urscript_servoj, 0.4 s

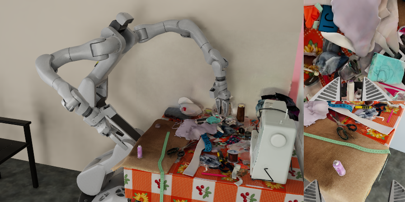R joints -128 -18 61 -130 26 -17 63, 177 -415 154, 54 41 -74, 53 -85 -8, 119. L joints -58 19 143 -78 -29 12 -52, 605 199 122, 12 15 -98, -85 53 -2, 36. Base. Camera 736 -1659 865, -29 89 -34, 95 31 0
servoj([-2.2401, -0.3116, 1.0665, -2.2674, 0.4505, -0.2928, 1.0941]) # right
rq_move(2) # right
servoj([-1.0114, 0.3368, 2.4872, -1.3561, -0.4982, 0.2070, -0.9040]) # left
rq_move(178) # left
set_base([0.000, 0.000, 0.0000])

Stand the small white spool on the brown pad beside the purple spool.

servoj([-0.9197, 0.2050, 2.5518, -1.2412, -0.4298, 0.3439, -0.8921]) # left
set_base([0.000, 0.000, -0.0003])
